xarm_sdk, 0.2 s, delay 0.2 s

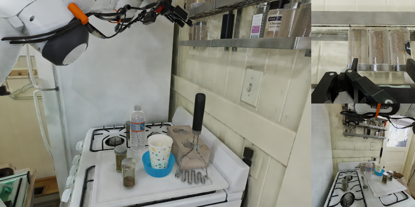R 794 195 594, 84 -16 -52, 18 98 0, 75. Camera 266 -540 513, 44 84 -32, 89 -45 3
arm.set_servo_cartesian([793.6, 195.3, 593.5, -179.9, 58.9, 169.5])
arm.set_gripper_position(735)

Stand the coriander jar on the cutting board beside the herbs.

arm.set_servo_cartesian([793.6, 192.9, 590.1, -179.5, 58.7, 169.5])
